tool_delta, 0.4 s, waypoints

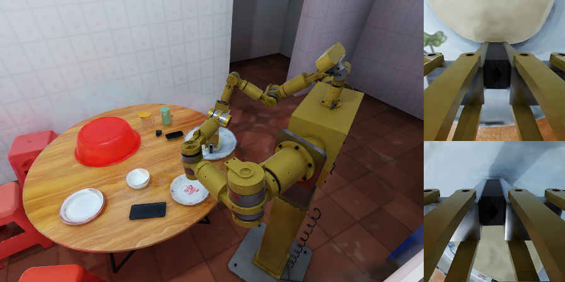R 1 949 1232, -32 94 -9, 95 31 -6, 0. L -1 952 1052, 0 94 35, 100 0 -1, 0. Camera 982, 0 64 77, 100 0 0

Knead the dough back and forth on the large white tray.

R499498503500499499500 L500496499500501500500
